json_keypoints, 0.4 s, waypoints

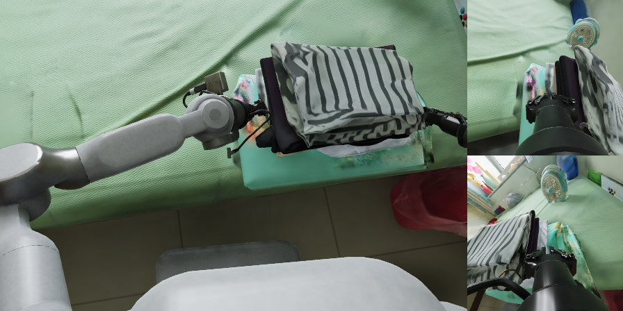R 504 -496 176, 65 42 -63, 5 -85 -52, 11. L 525 -127 179, 38 -46 -80, 3 -86 51, 11. Camera 116 -14 1152, 29 -2 -96, -8 -100 0
{"right": {"points": [426.1, -546.4, 252.3, 503.0, -482.4, 184.3, 504.4, -508.7, 168.1]}, "left": {"points": [479.8, -71.0, 275.2, 525.8, -139.9, 187.0, 524.7, -113.4, 171.2]}}

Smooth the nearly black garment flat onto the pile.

{"right": {"points": [419.4, -553.7, 255.9, 495.2, -483.5, 190.5, 496.6, -523.3, 166.1]}, "left": {"points": [471.1, -69.8, 279.2, 514.8, -146.1, 194.2, 513.4, -105.5, 170.1]}}
